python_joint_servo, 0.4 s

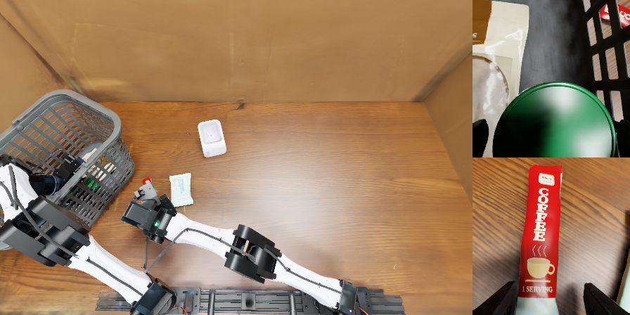R joints 70 155 134 -39 27 29, 293 318 23, 59 30 -75, 50 -86 5, 48. L joints 52 132 118 -83 29 89, 325 534 102, 31 -38 -87, -60 -79 13, 87. Camera 31 38 858, 47 1 -88, 0 -100 -1
right.servo_j([1.214, 2.702, 2.341, -0.674, 0.468, 0.513])
right.gripper.move(0.048)
left.servo_j([0.909, 2.304, 2.060, -1.445, 0.502, 1.549])
left.gripper.move(0.087)

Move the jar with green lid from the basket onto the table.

right.servo_j([1.218, 2.451, 2.198, -0.720, 0.464, 0.520])
right.gripper.move(0.049)
left.servo_j([0.910, 2.283, 1.984, -1.388, 0.527, 1.562])
left.gripper.move(0.088)
